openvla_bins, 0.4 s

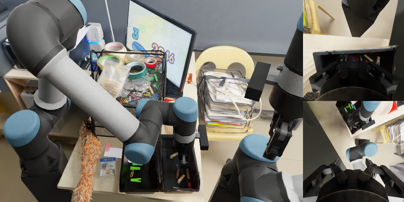R 265 86 479, 6 74 67, 50 -61 62, 85. L 121 230 855, 6 73 68, -5 68 -73, 36. Camera 794, 2 -73 -68

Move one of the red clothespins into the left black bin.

128 128 128 128 128 128 255 128 128 128 128 128 128 1
